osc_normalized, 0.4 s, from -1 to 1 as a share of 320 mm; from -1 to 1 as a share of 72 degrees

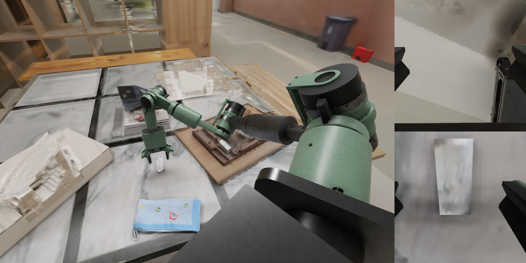R 662 -328 52, 0 -1 -100, -44 -90 1, 74. L 496 440 173, 0 -1 -100, -2 -100 1, 75. Base. Head -44 40. Camera 87 -40 757, 55 -53 -65, -69 -72 0

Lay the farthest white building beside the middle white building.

[0.002, 0.002, 0.047, 0.000, 0.000, 0.000, -0.98, 0.000, 0.000, 0.000, 0.000, 0.000, 0.000, -1.00, 0.000, 0.000, 0.000, 0.000, 0.000]
